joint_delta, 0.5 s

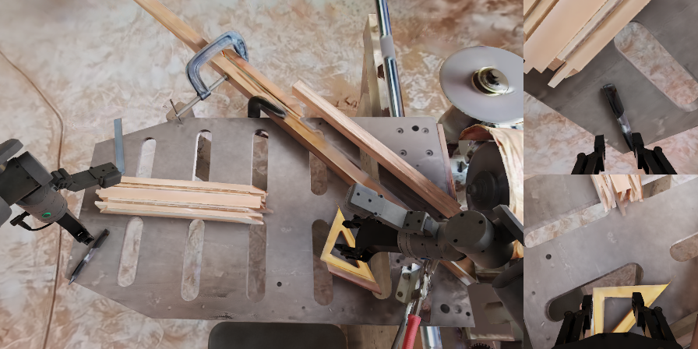R joints 5 56 -17 -124 17 51 51, 341 -133 135, 24 59 -77, 92 -38 0, 42. L joints -91 73 109 -95 -32 66 -54, 359 419 79, -6 4 -100, -69 -72 1, 29. Camera 140 -3 863, 42 4 -91, 2 -100 -4

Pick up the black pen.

R511524436463453574490492 L388282788655001524821501
